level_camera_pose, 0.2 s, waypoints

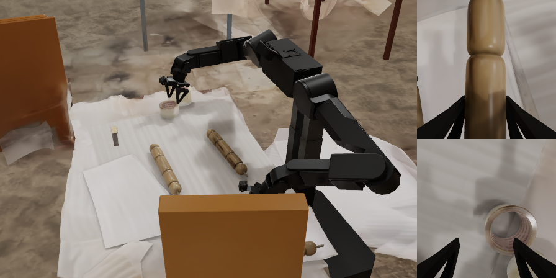R -162 1132 1993, -25 95 -20, -65 -1 76, 67. L 144 1138 1223, -51 86 0, -5 -3 100, 48. Camera 1239, 0 56 83, 100 0 0
R459783748475595480435499576067 L536785556449586500495497600048

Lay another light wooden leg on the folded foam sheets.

R459783748475595480435499576068 L541787543451587494488500599005
